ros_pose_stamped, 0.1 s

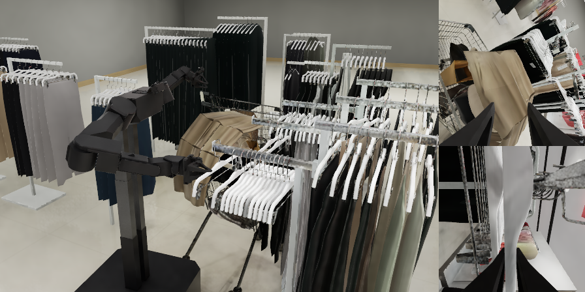R 501 -397 1213, 100 -7 1, -1 0 100, 13. L 67 691 1311, 91 -1 -42, 33 -58 74, 39. Camera 971 -1613 1793, -31 89 -34, 94 33 0
right_pose: {position: {x: 0.5009, y: -0.3970, z: 1.2126}, orientation: {x: 0.513, y: 0.483, z: 0.484, w: 0.519}}
right_gripper: {position: 0.0126}
left_pose: {position: {x: 0.0665, y: 0.6913, z: 1.3111}, orientation: {x: 0.751, y: 0.382, z: 0.477, w: 0.250}}
left_gripper: {position: 0.0391}

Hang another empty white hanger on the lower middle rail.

right_pose: {position: {x: 0.4655, y: -0.3834, z: 1.2104}, orientation: {x: 0.508, y: 0.494, z: 0.486, w: 0.512}}
right_gripper: {position: 0.0000}
left_pose: {position: {x: 0.0666, y: 0.6913, z: 1.3111}, orientation: {x: 0.751, y: 0.382, z: 0.477, w: 0.250}}
left_gripper: {position: 0.0398}
